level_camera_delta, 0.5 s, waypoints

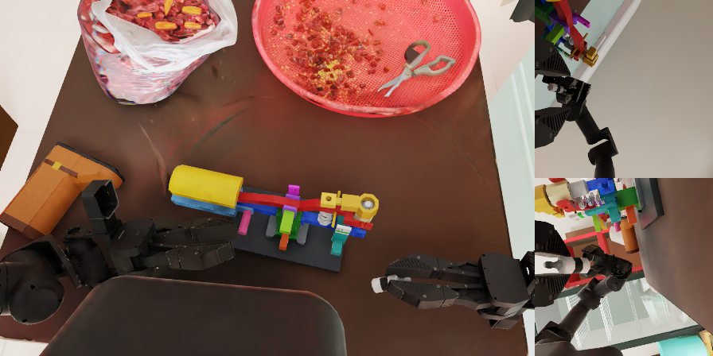R 192 661 166, -100 3 8, -9 -24 -97, 19. L -58 632 216, 98 -20 1, -10 -55 -83, 38. Camera 819, 0 89 45, 100 0 0

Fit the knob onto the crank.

R468478500490513523488 L556493470492504483501
